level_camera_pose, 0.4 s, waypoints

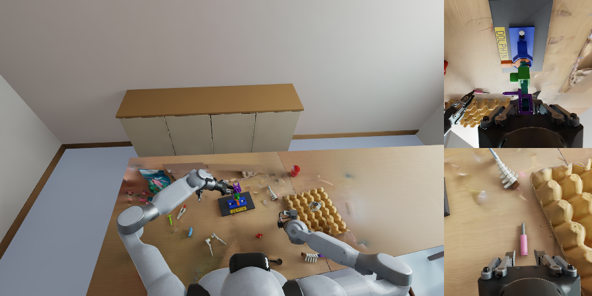R 338 1265 499, 3 88 48, 100 0 -7, 34. L 53 1111 630, 69 70 18, -25 0 97, 22. Camera 1290, -2 75 66, 100 2 0
R584816375503588548600500493034 L513778408569570518475500597022

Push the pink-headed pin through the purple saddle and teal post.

R585820377503588548600500493035 L513778408569570518475500597000
